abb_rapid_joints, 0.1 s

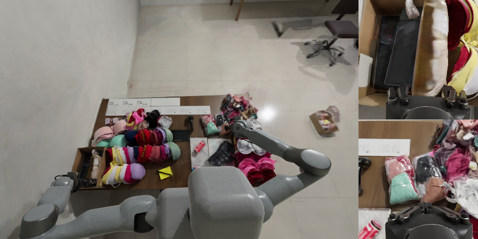R joints 52 25 -102 106 134 -29 41, 534 -320 223, 42 0 -91, 0 -100 0, 0. L joints 44 22 45 -84 -86 16 26, 197 702 151, 26 2 -97, 0 -100 -2, 69. Camera 40 55 1326, 47 -1 -88, -4 -100 -1
T_ROB_R: MoveAbsJ [52.1,25.4,-102.5,105.7,134.2,-29.1,41.4], vmax, fine, tool0;
T_ROB_R: g_MoveTo 0.0;
T_ROB_L: MoveAbsJ [44.1,22.5,45.5,-83.7,-85.6,15.5,26.1], vmax, fine, tool0;
T_ROB_L: g_MoveTo 69.0;

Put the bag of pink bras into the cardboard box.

T_ROB_L: MoveAbsJ [43.5,28.7,45.8,-87.3,-86.3,15.6,28.9], vmax, fine, tool0;
T_ROB_L: g_MoveTo 69.7;
